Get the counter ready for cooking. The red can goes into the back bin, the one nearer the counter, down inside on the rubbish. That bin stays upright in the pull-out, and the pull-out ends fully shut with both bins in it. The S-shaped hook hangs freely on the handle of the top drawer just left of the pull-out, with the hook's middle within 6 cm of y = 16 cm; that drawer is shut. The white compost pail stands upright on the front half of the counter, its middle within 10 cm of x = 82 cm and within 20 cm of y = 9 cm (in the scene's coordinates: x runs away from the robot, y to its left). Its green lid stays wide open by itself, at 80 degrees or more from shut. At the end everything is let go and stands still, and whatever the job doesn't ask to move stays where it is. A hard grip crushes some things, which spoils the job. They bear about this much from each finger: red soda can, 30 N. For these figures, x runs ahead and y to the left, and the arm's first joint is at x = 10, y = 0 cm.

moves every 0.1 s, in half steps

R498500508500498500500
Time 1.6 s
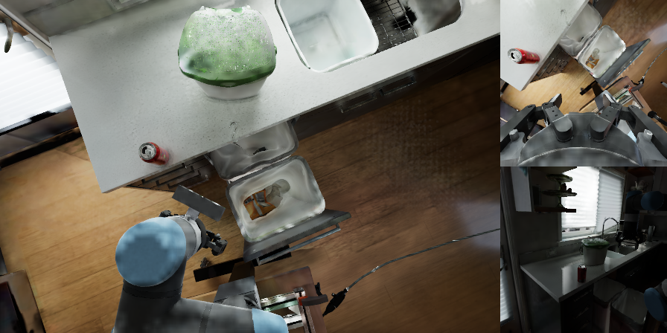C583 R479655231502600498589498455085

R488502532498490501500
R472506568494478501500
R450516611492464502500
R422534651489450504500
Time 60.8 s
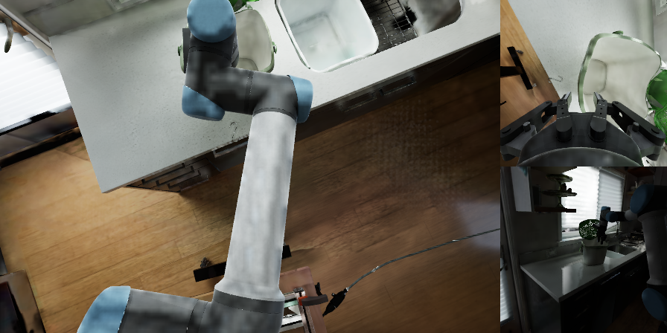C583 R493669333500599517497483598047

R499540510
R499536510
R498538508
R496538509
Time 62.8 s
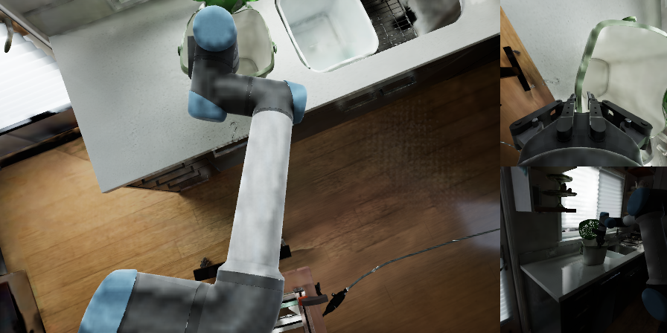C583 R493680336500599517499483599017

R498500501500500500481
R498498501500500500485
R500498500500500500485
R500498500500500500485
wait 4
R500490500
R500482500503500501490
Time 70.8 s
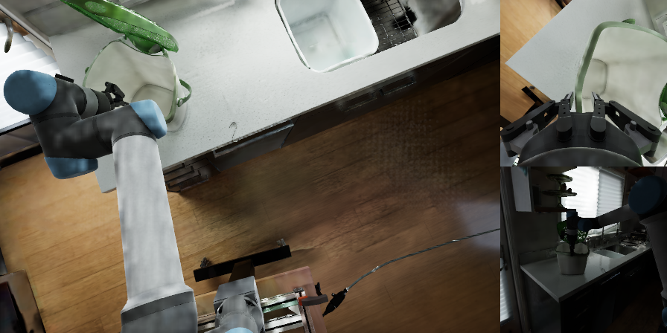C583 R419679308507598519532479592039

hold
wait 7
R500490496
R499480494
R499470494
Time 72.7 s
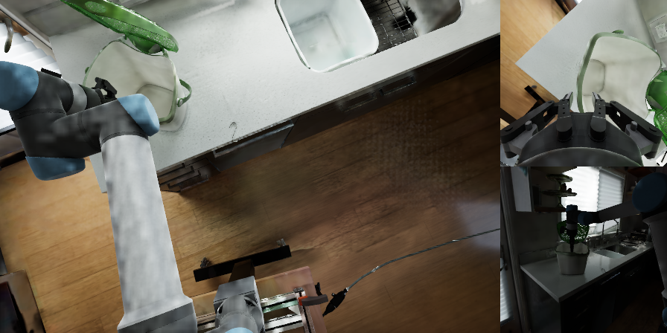C583 R418670307507598519532480592041

R497470495
R498480497
R499486498
R499490498
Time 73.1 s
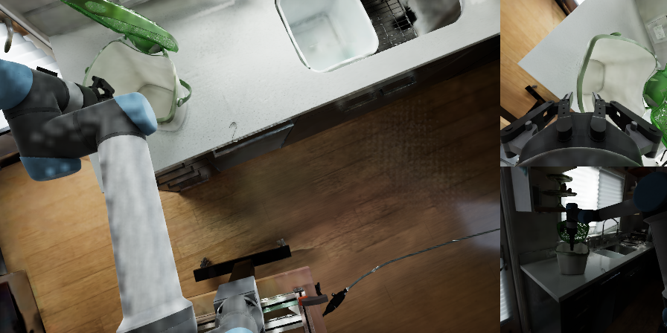C583 R418668306507598519532480592041

R499492498
R499492498
R499494498
hold
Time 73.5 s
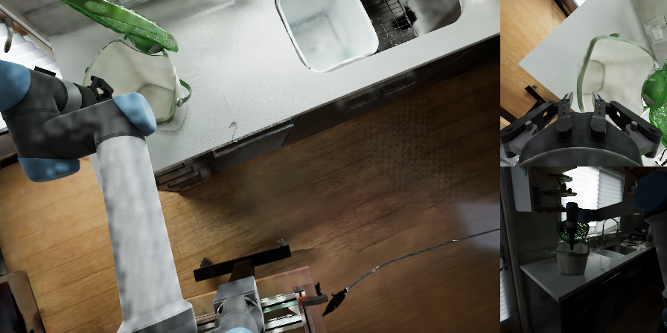C583 R418667306507598519532479592041

hold
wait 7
R519502489498508501500
R567500456496526505500
R624502410496552509500
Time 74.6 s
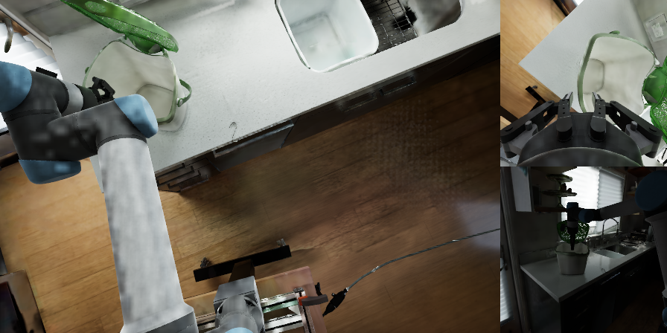C583 R420666304507598519536480591041

R670508366493574513500
R684516342494584515500
R659520354495576512500
R611518392498554508500
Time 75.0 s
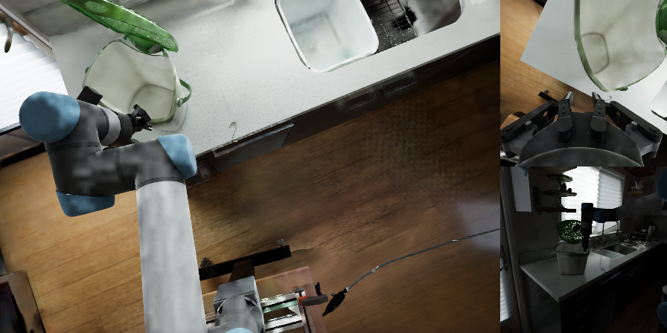C583 R440667288507599514563484576041

R568512432498534505500
R537508463499518503500
R518504483499510503500
R509502492
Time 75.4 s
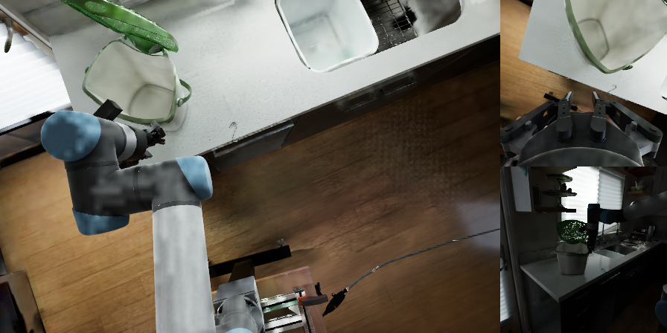C583 R446668282507599513571486569041

R505502497
hold
hold
hold
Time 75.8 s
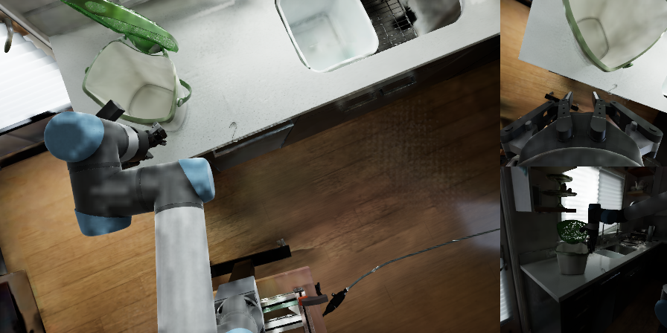C583 R447669281507599513572486568041

hold
R506506506500504500500
R523526521498516501500
R552558540497536504500
R587594561495560507500
R623628576492582511500
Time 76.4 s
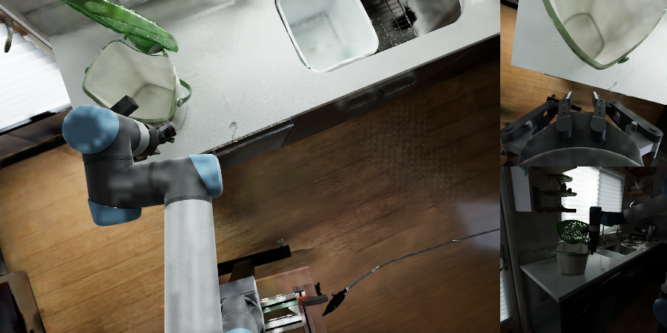C583 R452674285507599511580488558041

R653656584492602514500
R676676580490614515500
R641642559492590511500
R646646549492592511500
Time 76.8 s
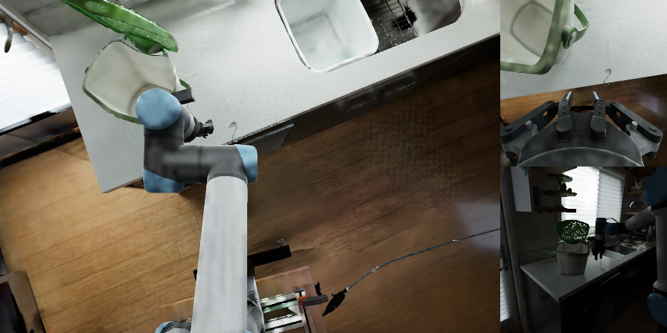C583 R471692295505600506598494520041

R647644537492590511500
R649644529492592511500
R638634521491584509500
R610606512493566508500
